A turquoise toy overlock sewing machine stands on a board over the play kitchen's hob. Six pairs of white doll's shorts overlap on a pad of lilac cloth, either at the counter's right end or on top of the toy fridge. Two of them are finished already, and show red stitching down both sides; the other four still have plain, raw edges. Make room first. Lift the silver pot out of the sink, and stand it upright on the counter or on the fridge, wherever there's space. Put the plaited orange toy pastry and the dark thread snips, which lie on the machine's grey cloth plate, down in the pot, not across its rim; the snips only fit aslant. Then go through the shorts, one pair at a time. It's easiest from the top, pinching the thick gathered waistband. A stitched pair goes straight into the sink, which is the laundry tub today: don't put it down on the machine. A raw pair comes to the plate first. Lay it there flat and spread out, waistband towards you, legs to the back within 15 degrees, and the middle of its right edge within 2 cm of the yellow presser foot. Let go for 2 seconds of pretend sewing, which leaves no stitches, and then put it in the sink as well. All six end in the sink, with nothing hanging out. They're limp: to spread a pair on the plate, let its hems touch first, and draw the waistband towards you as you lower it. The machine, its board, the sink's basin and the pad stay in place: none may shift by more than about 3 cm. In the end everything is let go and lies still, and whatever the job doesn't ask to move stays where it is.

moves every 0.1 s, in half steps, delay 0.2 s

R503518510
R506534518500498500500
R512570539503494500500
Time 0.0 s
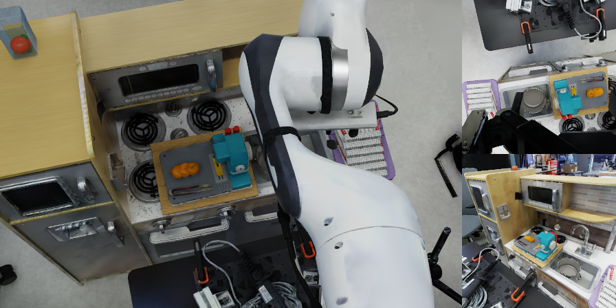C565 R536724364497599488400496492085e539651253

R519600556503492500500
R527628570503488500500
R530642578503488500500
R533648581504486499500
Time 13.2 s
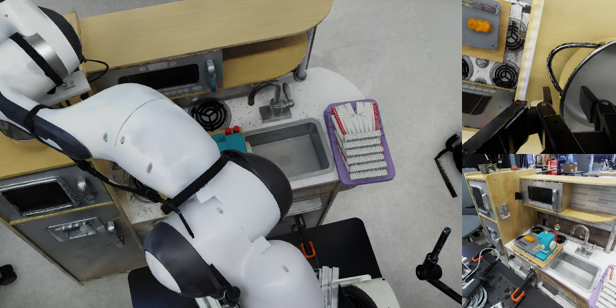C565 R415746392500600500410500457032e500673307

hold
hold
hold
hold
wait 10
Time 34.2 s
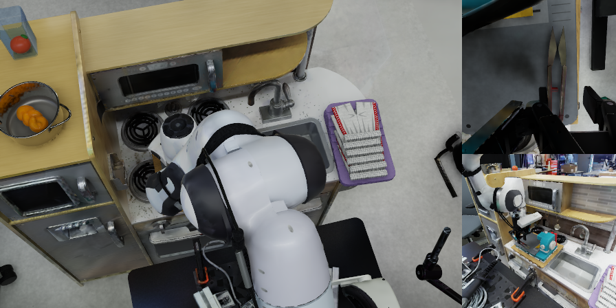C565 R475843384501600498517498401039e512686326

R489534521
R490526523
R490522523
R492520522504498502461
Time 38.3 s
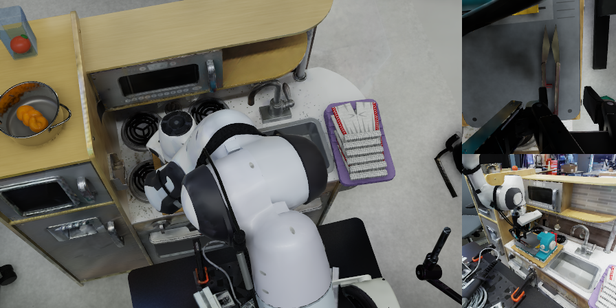C565 R474840386500600500517500402040e513685325

hold
hold
hold
hold
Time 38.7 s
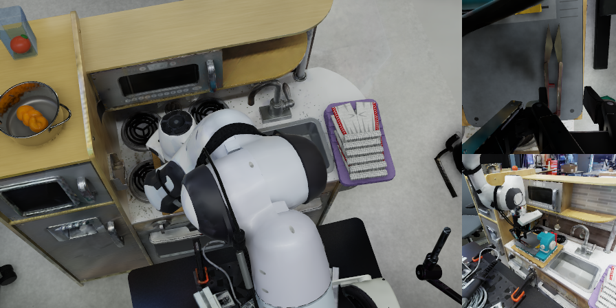C565 R474840386500600500518500402040e512686325

hold
R499512508
R495526516
R495536519
R496542518
R498542514
R500540510
R502528509
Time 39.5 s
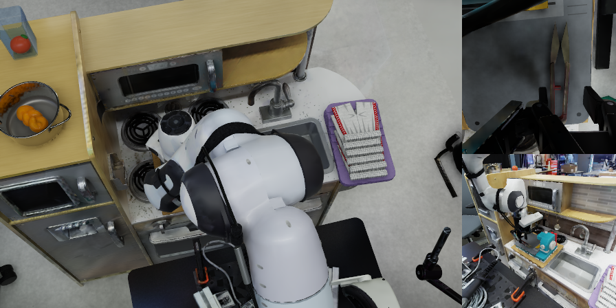C565 R473844388499600499518500402040e512689327

R505516509
R505506509
R505502509
R506500508502498499460
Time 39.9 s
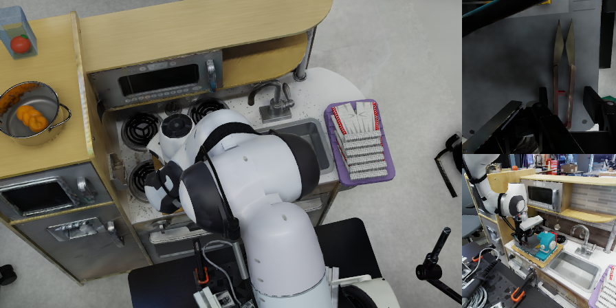C565 R473848388499600499517499402040e511692329

R506500505502498499460
R506500505500498497464
R505502504500500497474
R504502502500500497483
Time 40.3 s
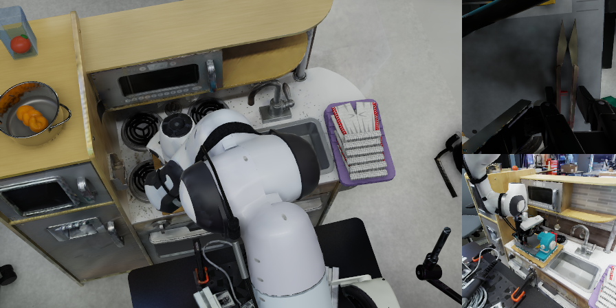C565 R473848389499600500518500402018e511692329

R503502500500500497484
R502502499500500497484
hold
hold
hold
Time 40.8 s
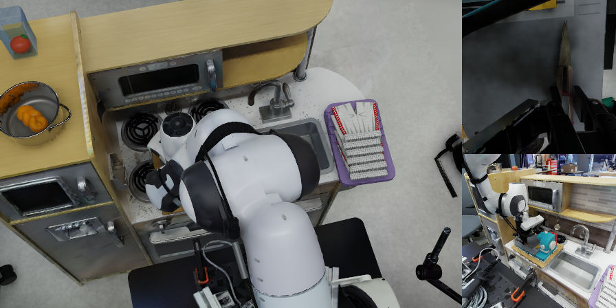C565 R473848389499600500518500402017e511692329

hold
hold
hold
R502480496
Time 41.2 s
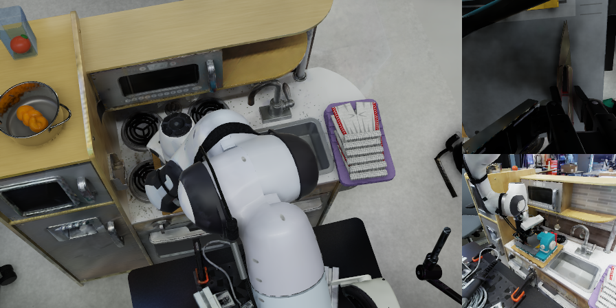C565 R473848389500600500518500402017e511691328

R502460496
R500414497
R499370496499500498490
R498326491504492495490
R496302482504484492490
R499292470507478489490
R500294464506474488490
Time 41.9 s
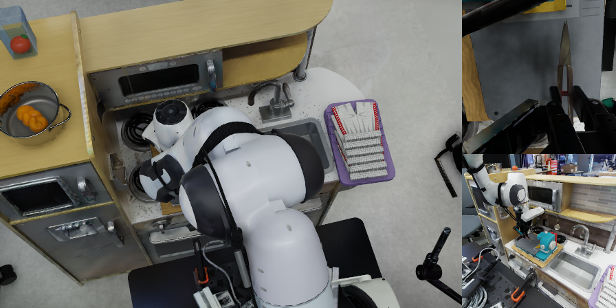C565 R472831393502600502521502402017e513682322

R503298462507472487490
R503304462507472487490
R505308464507472487490
R506310465507472487490
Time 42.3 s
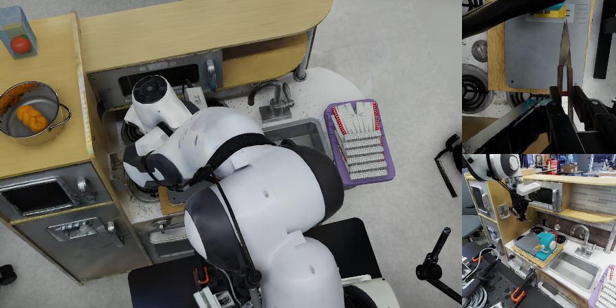C565 R470803393508599508532505406017e516668308

R507312467507470487490
R505314468509470485490
R504314472509470485490
R499316476509470485490
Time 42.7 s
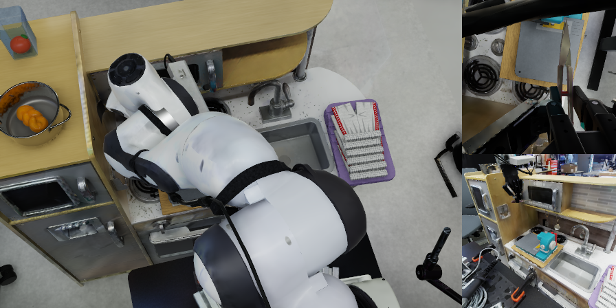C565 R469776391513598514545506411017e520659294

R488318481508470484490
R478320484508468484490
R447336488508468484490
R419350490509466483490
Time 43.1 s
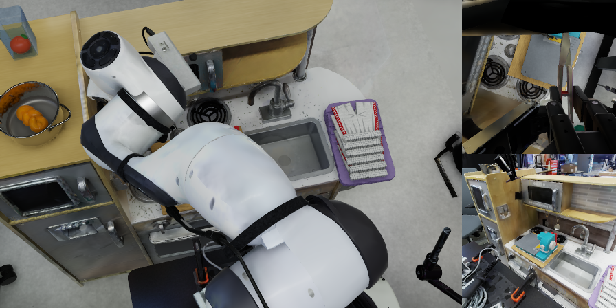C565 R467750390518596521557507418017e522655283

R384382494509466483490
R359410498506466482490
R340440506505468484490
R329460514503470485490
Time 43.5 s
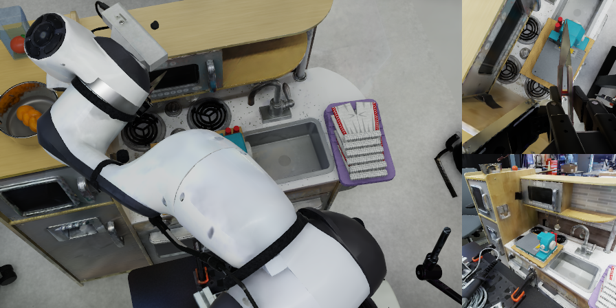C565 R454729389522592531570508429017e520655281

R322472519503472485490
R321472520503474485490
R321472520503476488490
R322470519503476488490
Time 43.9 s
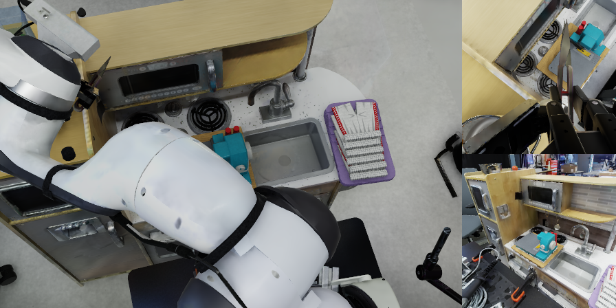C565 R430723390525588540580504441017e509661290

R350494515500478490490
R377520512498482494490
R423552509495488496490
R462568507494492499490
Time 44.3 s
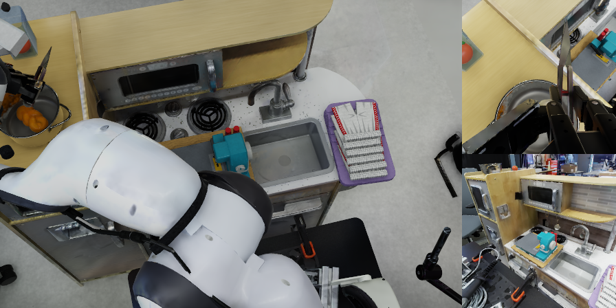C565 R407722390525585546586502449017e494672298

R486570501494496499490
R491564495
R493560485
R493558478
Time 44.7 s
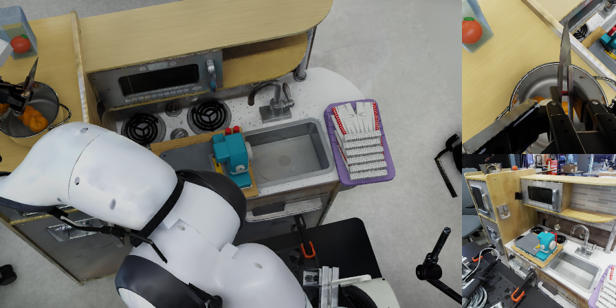C565 R402733391527585545587499451017e488678301

R492556473
R491554472
R491548472
R491544472
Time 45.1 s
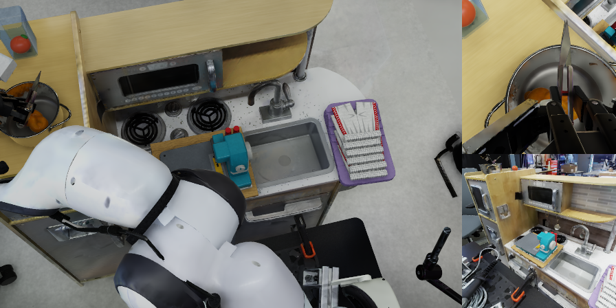C565 R401742389526586545587499451017e488678302

R493528478
R496514482
R499508486500498503515
R501506489500498503515
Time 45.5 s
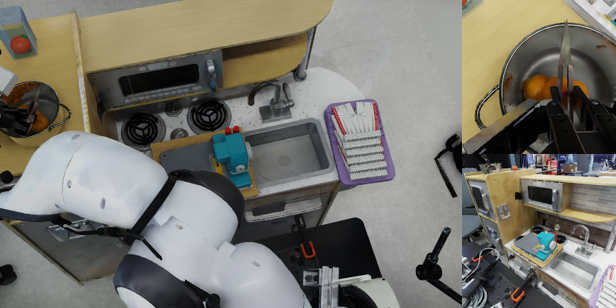C565 R400747387526585545587499451017e488678301

R501504489500498503515
R501502489500498503507
R503498490
R504498492
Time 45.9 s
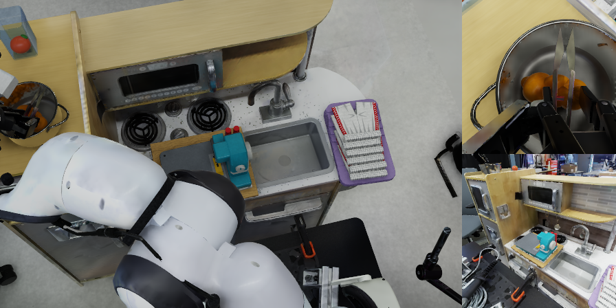C565 R399748387526585545587499451031e488678301

R504498492
R505498494
R502498496
hold
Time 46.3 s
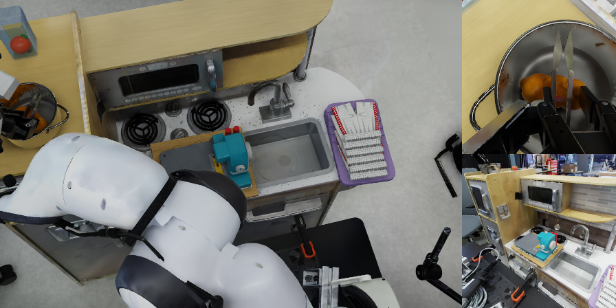C565 R400748386525585546588500452031e489677301

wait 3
R496478495
R493458491
R498428484498502501500
R507406479497504502500
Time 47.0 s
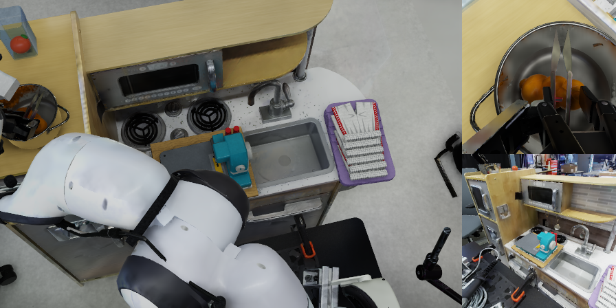C565 R399747385525585546588500452031e490676300

R538418483495518514511
R567440491497530525511
R598470499496542534508
R618490505497546538500
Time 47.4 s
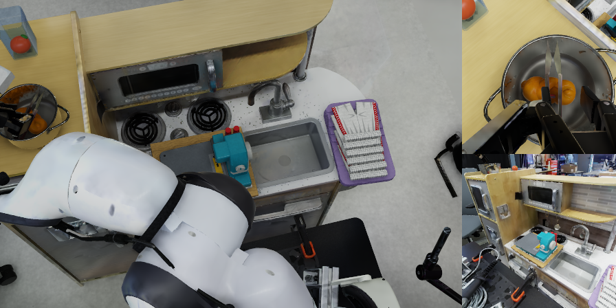C565 R402735383522587544584506446042e494671297

R629500503498548540500
R633502498499548538500
R635500494501550540500
R633498492501550540500
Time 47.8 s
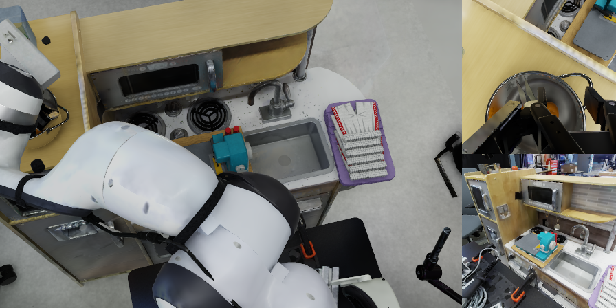C565 R420734387512592538563522426042e508661291

R630500495502550542500
R627500497502550542500
R624506500502550542500
R620510501500548543500
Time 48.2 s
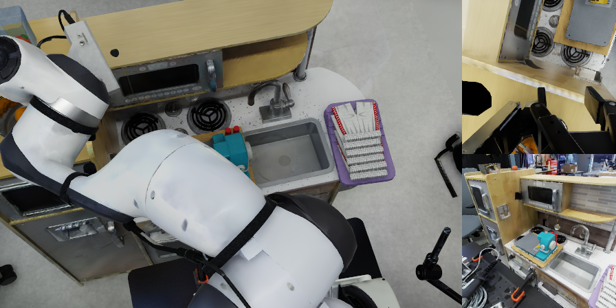C565 R436734388504593536540531414042e519655282

R622518504501538534500
R626524509502526526500
R633540515502514516500
R640552520502504509500
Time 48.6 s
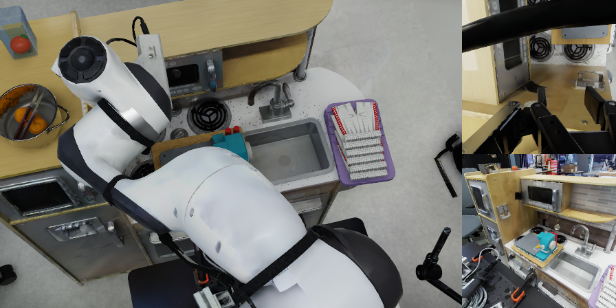C565 R455738390495593536514536408042e526652273

R643566528
R643574534501492502500
R639578536503492500500
R636580538503490500500
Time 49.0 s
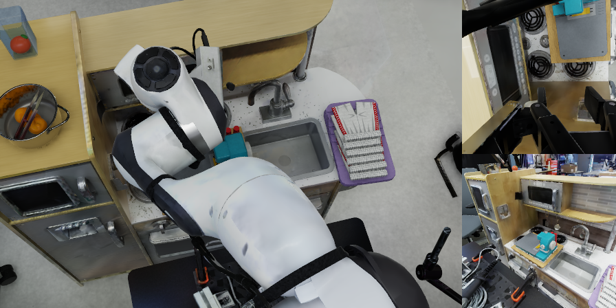C565 R477748393494593536508536407042e531651269

R633582541502490499500
R631584545502490499500
R631588551502490499500
R631590555502490499500
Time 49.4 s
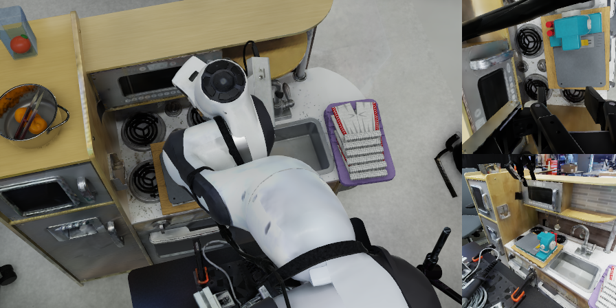C565 R500761396494593536510537407042e533652272

R634592558503490498500
R636592561502490496500
R638594563502490496500
R640594566501490494500
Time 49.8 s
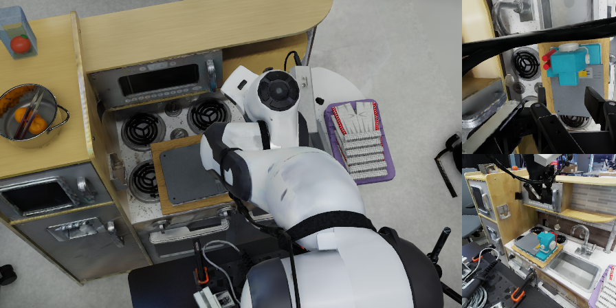C565 R521775400492593536510537408042e534653281

R639594572502490493500
R640594579504488495500
R637596581502488496500
R633600584502488496500
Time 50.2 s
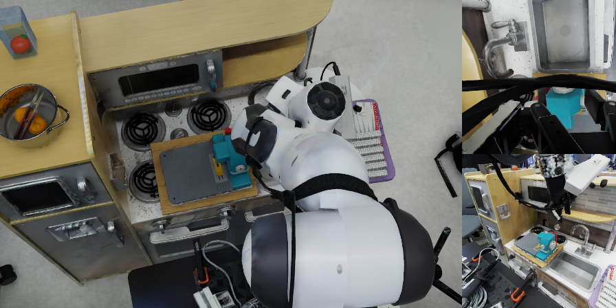C565 R543788404493593536511537408042e536657294

R633602586503488498500
R632604588503488498500
R628612590504490499500
R622618592504490499500
